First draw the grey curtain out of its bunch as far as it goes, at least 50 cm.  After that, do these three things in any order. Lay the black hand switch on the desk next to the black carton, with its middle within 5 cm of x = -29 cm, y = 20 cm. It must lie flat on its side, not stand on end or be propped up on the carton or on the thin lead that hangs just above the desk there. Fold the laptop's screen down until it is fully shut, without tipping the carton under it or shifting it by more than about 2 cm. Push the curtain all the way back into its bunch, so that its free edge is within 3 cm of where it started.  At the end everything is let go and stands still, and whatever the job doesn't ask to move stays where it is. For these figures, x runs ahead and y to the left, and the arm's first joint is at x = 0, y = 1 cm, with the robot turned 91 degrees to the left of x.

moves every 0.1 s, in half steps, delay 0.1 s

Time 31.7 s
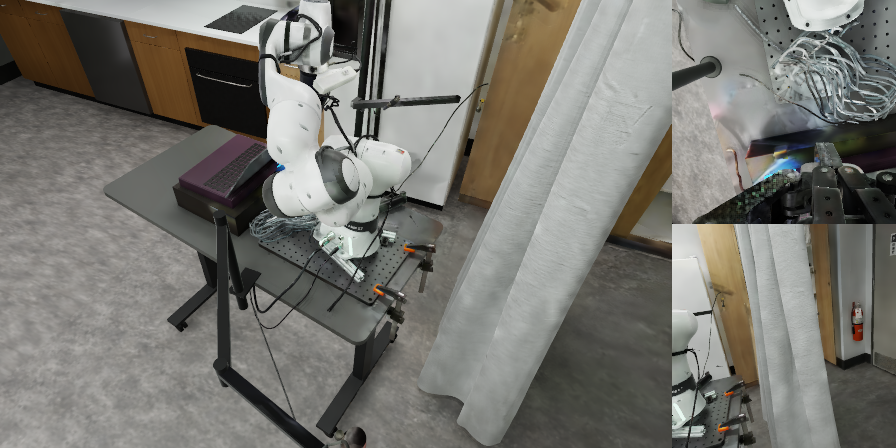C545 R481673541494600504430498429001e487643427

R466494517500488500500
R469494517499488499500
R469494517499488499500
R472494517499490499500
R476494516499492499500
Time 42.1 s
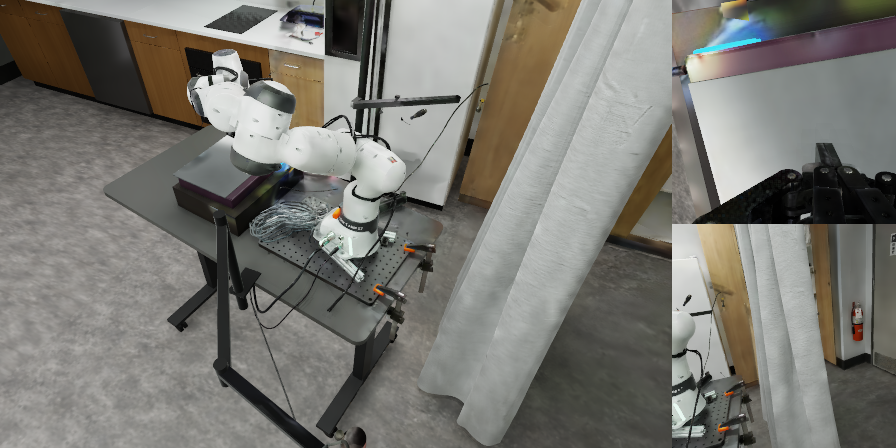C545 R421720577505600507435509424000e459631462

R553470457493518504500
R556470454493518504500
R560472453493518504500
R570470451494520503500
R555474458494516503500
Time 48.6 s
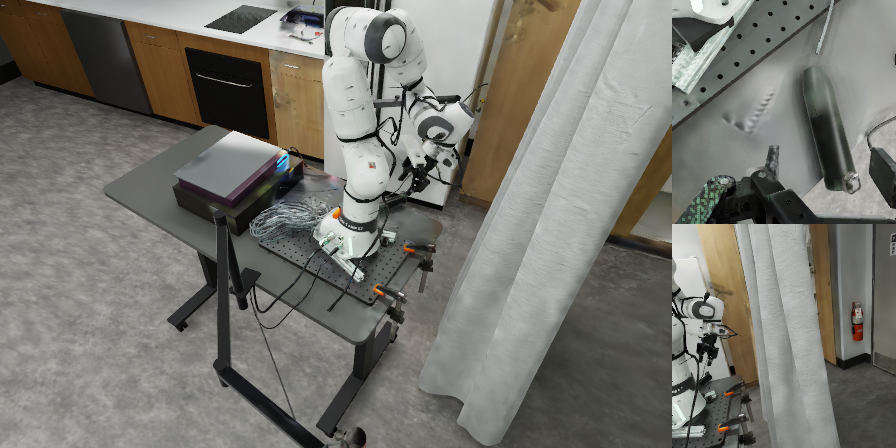C545 R560741544456590503476484596067e517593505

R504508507
R503506506
R503504506
R501504504
R501504504
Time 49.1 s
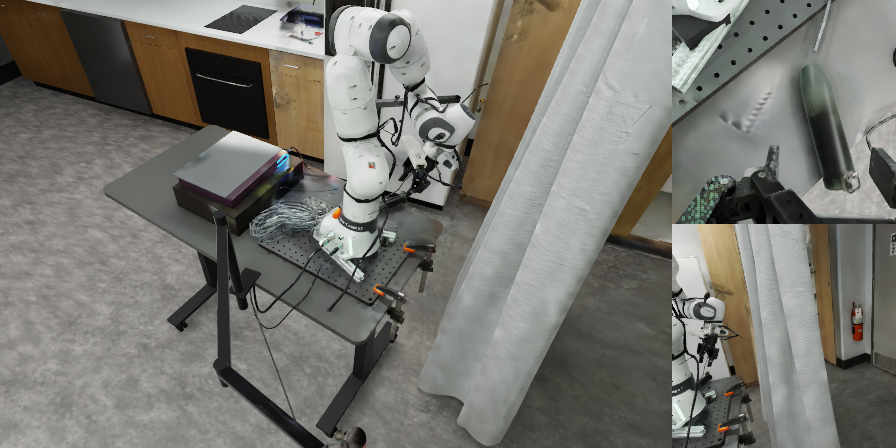C545 R560742544455589504477484596067e520593505

R500504503
hold
hold
hold
hold
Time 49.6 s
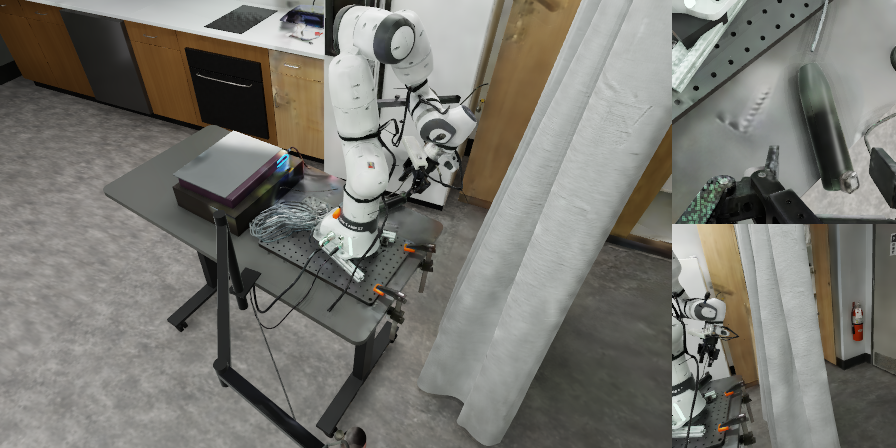C545 R560742545453588505477483596067e523593506

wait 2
R494524511
R488552524500500497500
R482564530
R469580534501502501500
R464588537
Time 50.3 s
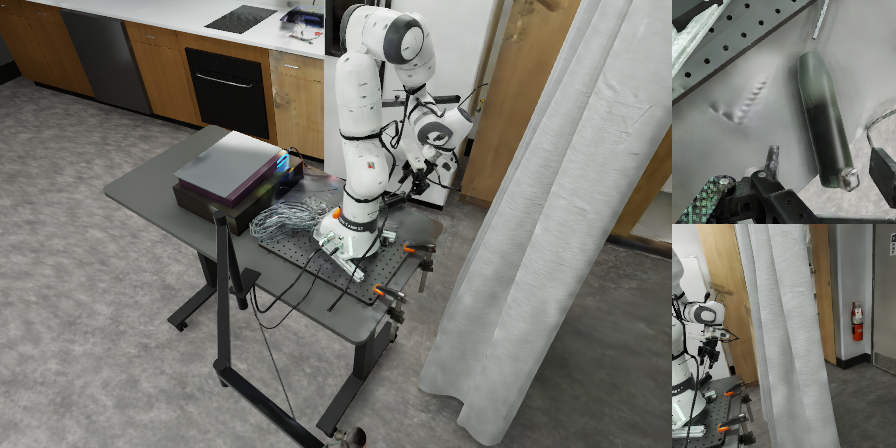C545 R560748547456590504474483595067e528594507

R468568530500506503500
R461560520500506503500
R459550513500506503500
R458548509499506501500
R452548503
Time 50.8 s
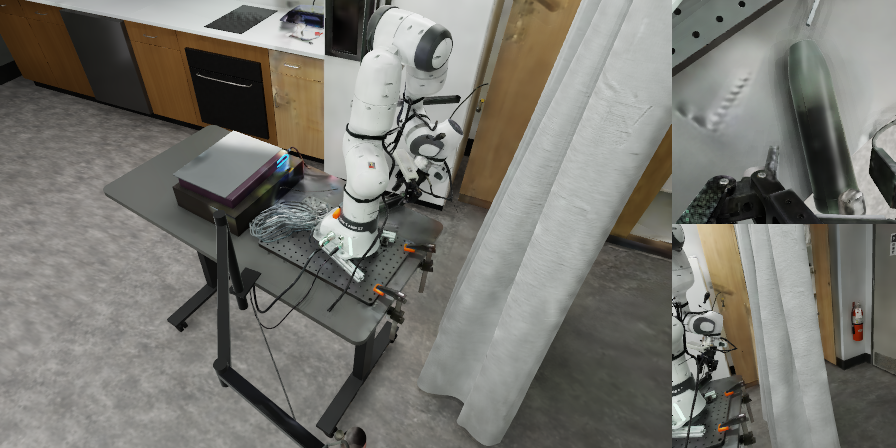C545 R556759551456590506474481595067e545597510

R449550498
R448550496
R460536495
R470524496
R482512496
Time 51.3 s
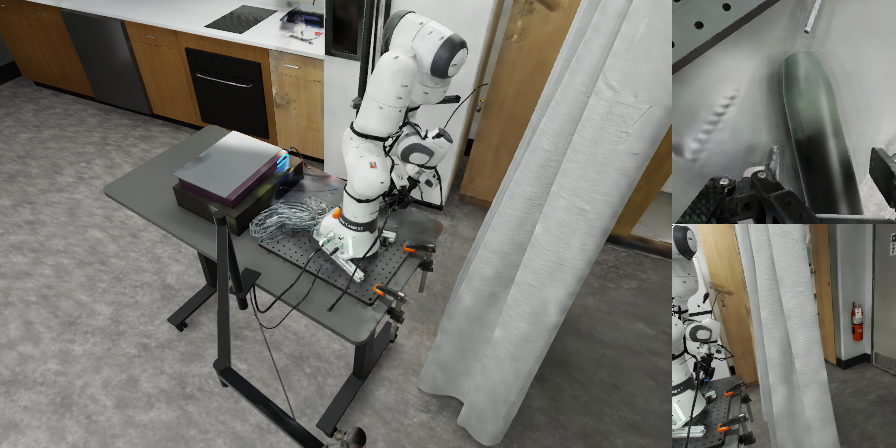C545 R549767552456590506475481595067e554602512

R487504496
R490502496497504500460
R491500497497502500460
R493500496497502500460
R494500494497502500460
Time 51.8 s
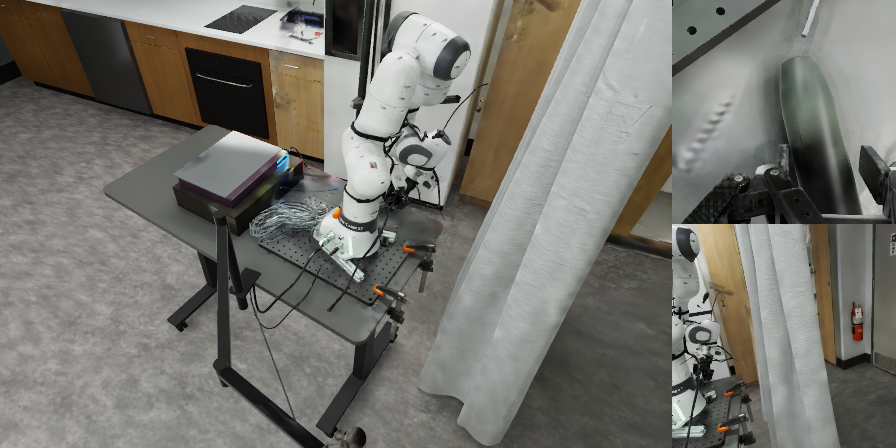C545 R548768552455589506475481595044e556602513

R498500493497502500460
R500500492497502500460
R500500492497502500460
R500500492497502500460
R500500492
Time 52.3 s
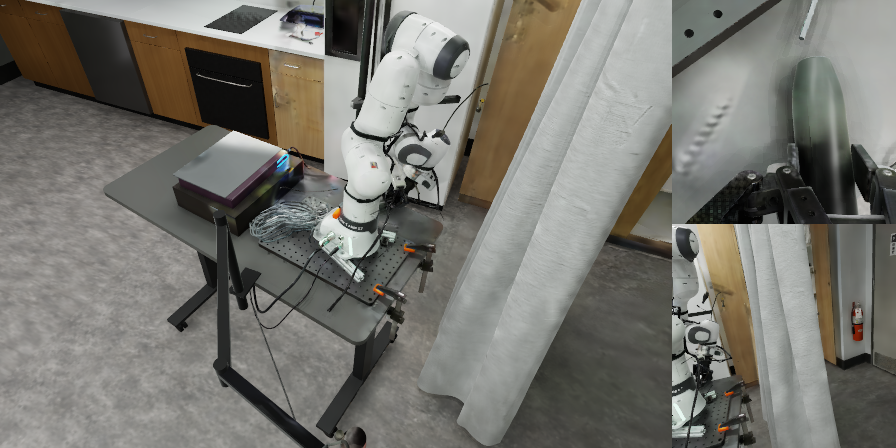C545 R548768552455589506476482595041e554602513

R500500492
R500500492
R500500492
R512478479
R525456469
R539434457
R547414451
R540428458
R526446467
R510468476
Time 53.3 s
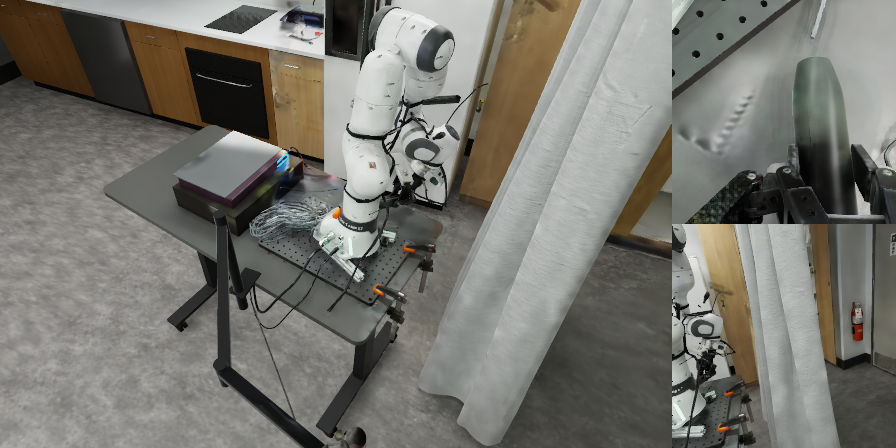C545 R554760548456589506478482596041e544597510

R500480480
R497486486
R498486490501496504490
R503488491
R506490494
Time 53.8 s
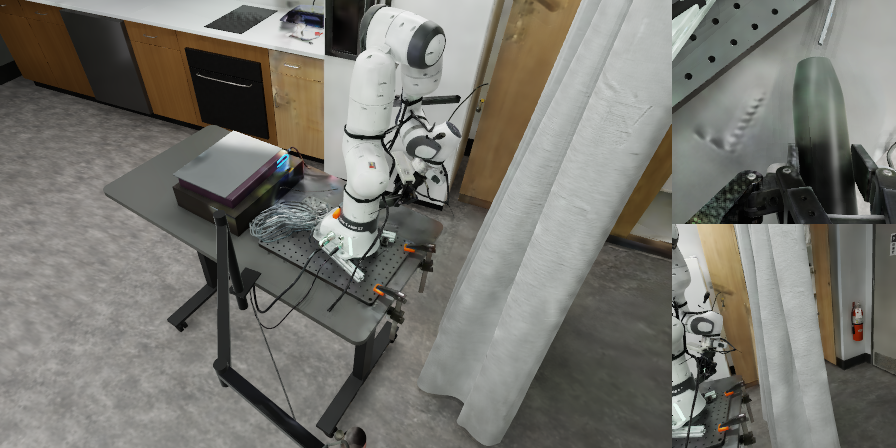C545 R554758546456589505477483596041e539596509

R504494496
hold
hold
hold
hold
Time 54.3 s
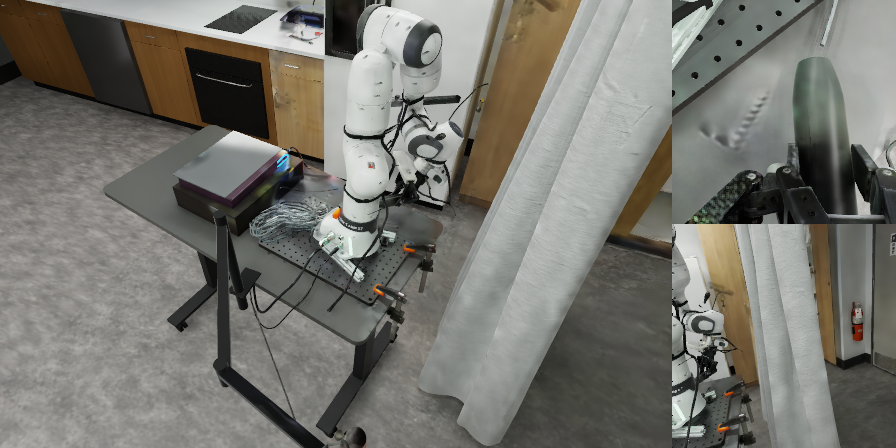C545 R554757545455589506477482596041e533595508

R493456493497500497490
R486410486493500496490
R484370479490502490490
R486346475487502485490
R486344475490500476490
R493344479493496468490
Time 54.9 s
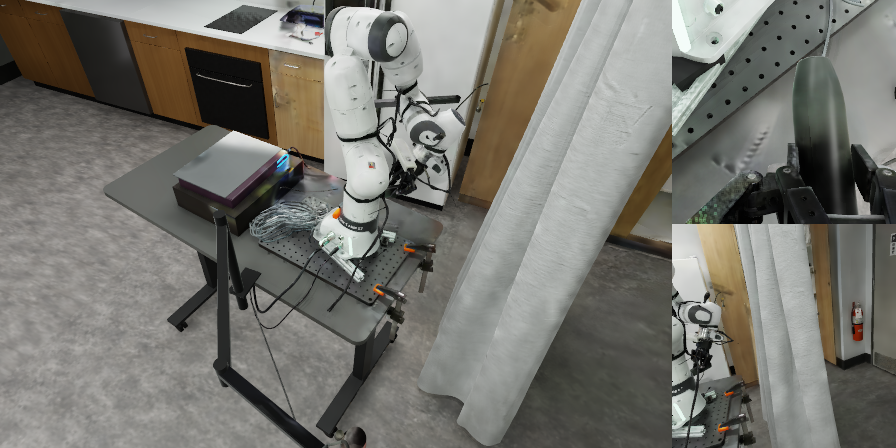C545 R548742542449586501476485596041e513595505

R493354485501486462490
R491364486504478459490
R480380489509468459490
R467396491514462460490e317658364
R453412491515458464490e355662359
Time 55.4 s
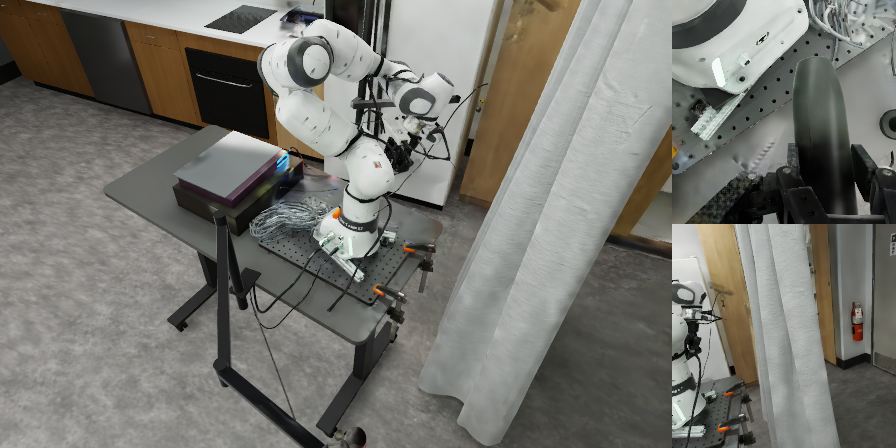C545 R541716539463592493460491591041e472611488

R449422489515452467490
R448432491514450472490
R446438492514448474490
R443448492508446477490
R441456492505446480490
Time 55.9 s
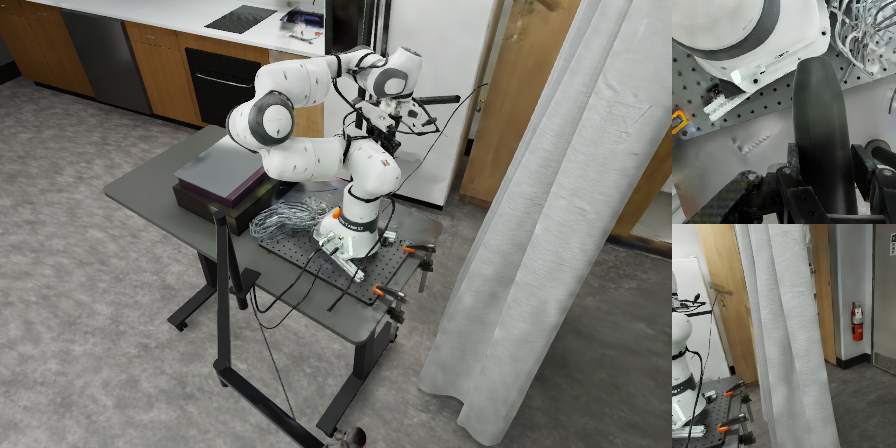C545 R530705537480597488434495575041e456635466

R438466498503446480490e520582391
R436472502500446477490
R432480515500446475490
R427486526501446473490
R420496545504448473490e557520421
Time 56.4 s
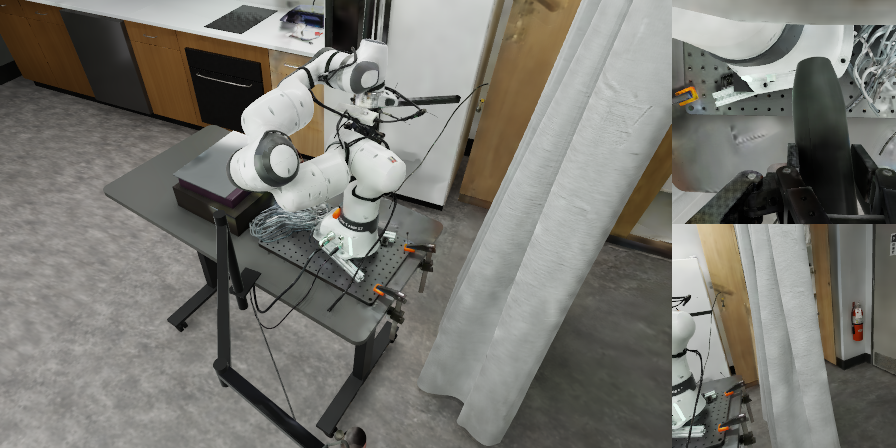C545 R519702535495598482415505553041e459648449

R412504556505448472490e560502433
R431500550505464480490
R430504560508466480490
R426508567508464480490
R436506563508470486490e530460490
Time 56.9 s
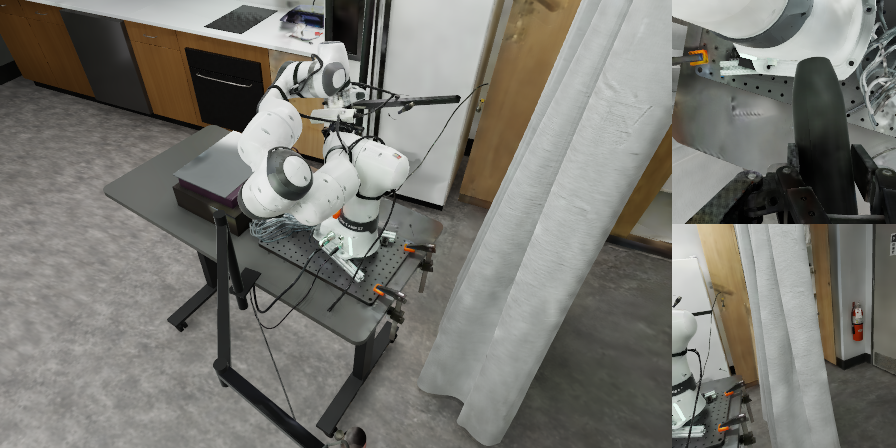C545 R508704539516597483407521530041e466653437

R429514567504466487490e524442501
R420520573501462490490
R413530583497458497490
R412538587492456503490
R421546593485456516490
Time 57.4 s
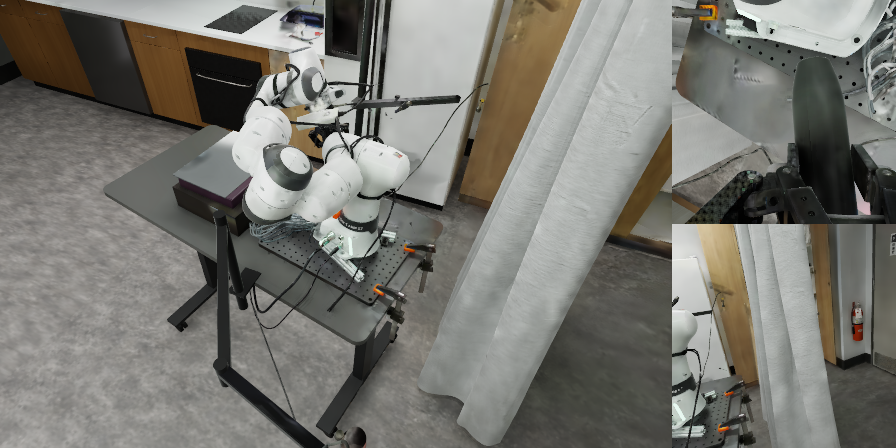C545 R501709547531594488406533512041e467651438

R429550598478458526490
R436554605471460536490
R439556608468462541490
R442540588476472538490
R436540588476472541490
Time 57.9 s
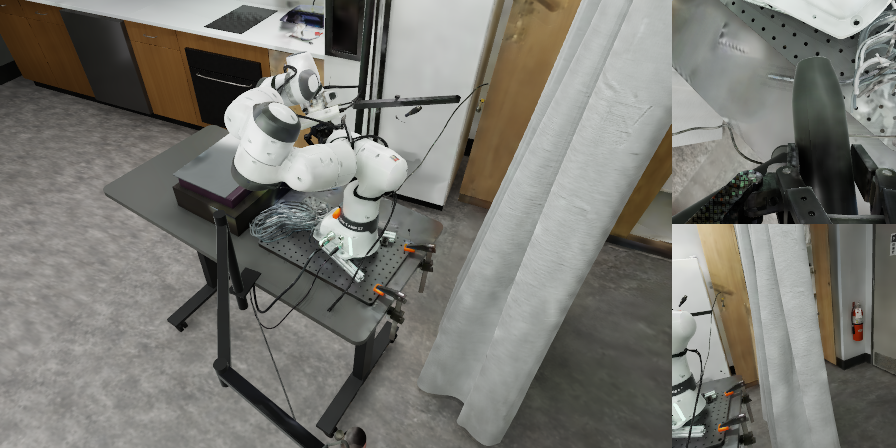C545 R496720560527594477404524485041e460635458

R432542593478470543490
R435532579485474536490
R435534587483474537490
R500500500500500500490
R500500500500500500490
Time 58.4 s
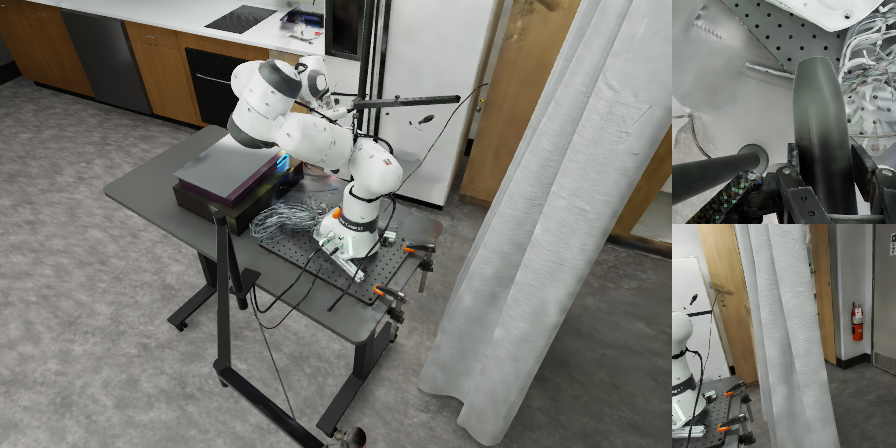C545 R495728565518592465403510476041e459624477

R496492493
R486490503
R479486513507496501490
R478484517507496501490
R476484519507496501490
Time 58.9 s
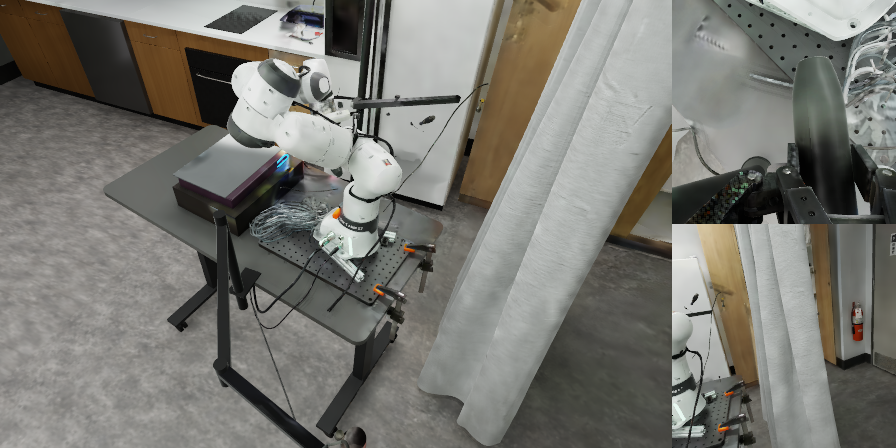C545 R498729562518591463403511479041e458624478

R476484519506496503490
R478486517506496503490
R483488517504496501490e503498494
R490492513
R496498507
